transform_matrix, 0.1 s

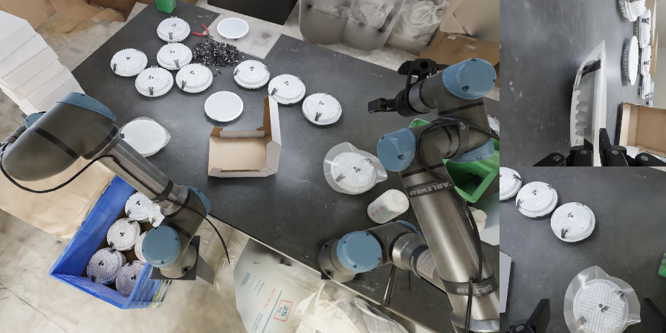R 378 -368 421, 49 -1 -87, -1 -100 1, 88. L 481 603 78, 30 -83 -48, 16 -45 88, 10. Camera -149 45 1041, 46 -1 -89, 2 -100 2
right matrix: 0.872 -0.012 0.490 0.378 -0.008 -1.000 -0.011 -0.368 0.490 0.005 -0.872 0.421; gripper: 0.088
left matrix: 0.941 0.164 0.295 0.481 0.337 -0.449 -0.828 0.603 -0.003 0.879 -0.478 0.078; gripper: 0.010

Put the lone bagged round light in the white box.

left matrix: 0.939 0.147 0.310 0.479 0.343 -0.399 -0.850 0.607 -0.001 0.905 -0.425 0.126; gripper: 0.000
